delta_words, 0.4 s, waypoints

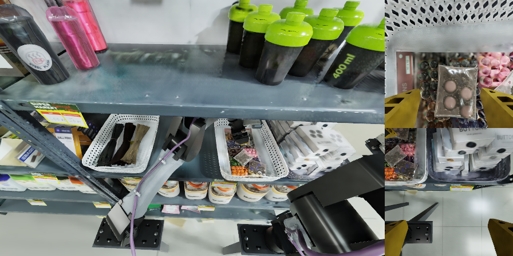R 428 363 150, 2 89 46, 100 -1 -1, 93. L 248 542 445, 53 85 -7, -8 -3 -100, 69. Camera 584, 0 74 67, 100 0 0

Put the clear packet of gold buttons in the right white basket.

R right 0 tipaway 0 L right 4 up 28 away 5 tipaway 3 tipright 2 close 1
